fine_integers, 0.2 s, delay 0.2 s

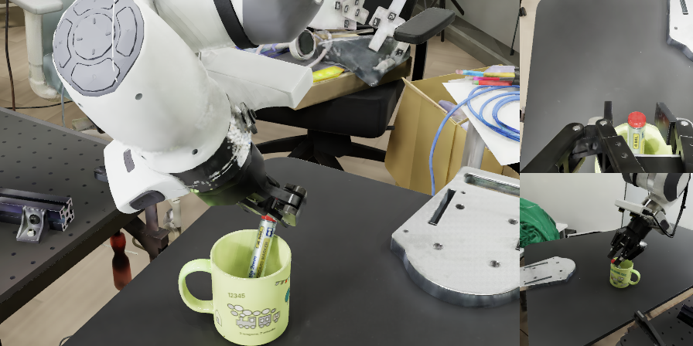R 370 190 126, 3 64 -77, 100 -5 -1, 44. Camera 658 -344 551, -41 74 -53, 87 49 0
37028,18952,12579,-18713,-17694,-6719,4396

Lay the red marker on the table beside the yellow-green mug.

37168,19013,11465,-18746,-17800,-6693,4356
